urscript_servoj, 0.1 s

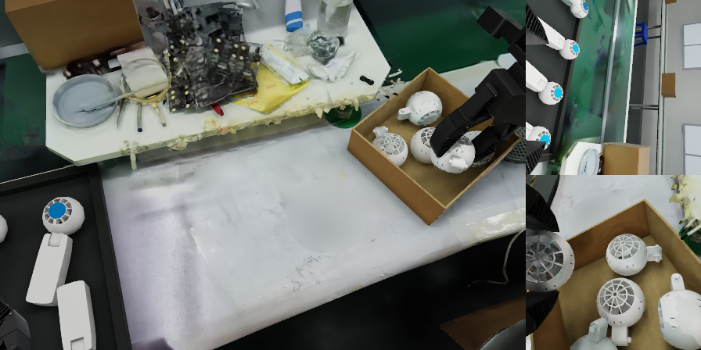R joints 94 -77 -84 -96 -164 70 -38, 272 -415 112, 12 49 -86, -46 -74 -49, 62. L joints 1 9 10 -158 15 77 -4, 474 230 230, 95 -14 -27, -15 -99 -2, 94. Camera 173 49 730, 37 -32 -88, -65 -76 0
servoj([1.6419, -1.3408, -1.4626, -1.6785, -2.8601, 1.2261, -0.6689]) # right
rq_move(88) # right
servoj([0.0243, 0.1622, 0.1680, -2.7520, 0.2683, 1.3479, -0.0630]) # left
rq_move(0) # left

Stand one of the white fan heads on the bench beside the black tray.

servoj([1.6474, -1.3303, -1.4932, -1.6791, -2.9167, 1.2426, -0.7250]) # right
rq_move(113) # right
